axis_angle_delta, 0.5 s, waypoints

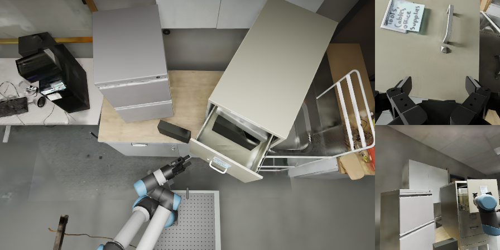R 303 -153 546, 50 -86 -10, -24 -3 -97, 85. Camera 120 -141 1720, 30 0 -95, 0 -100 0

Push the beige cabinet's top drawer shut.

position: -0.3 0.0 0.5; rotation: -0.33 -0.84 -0.42 0.9; gripper: 8.5
